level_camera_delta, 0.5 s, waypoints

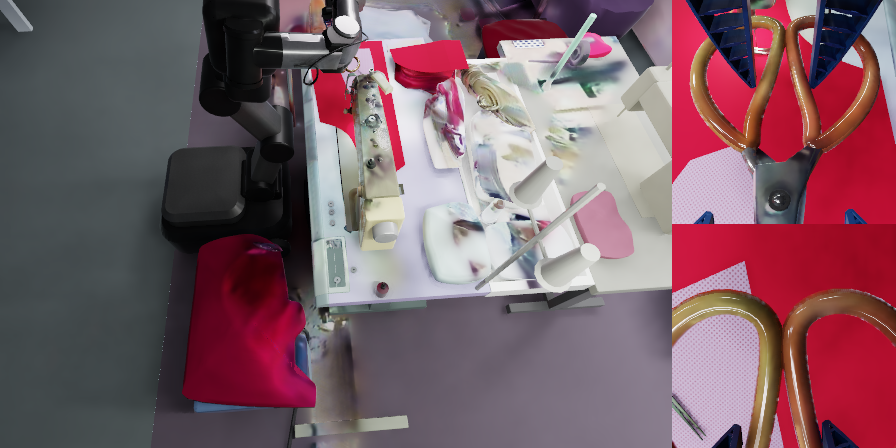R 46 1005 1195, 3 100 1, -99 3 -16, 33. L 30 987 1298, 14 53 -83, -99 0 -17, 52. Camera 1175, 1 90 44, 100 -1 0

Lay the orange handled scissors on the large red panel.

R500500500500500500467 L506525471499505500497
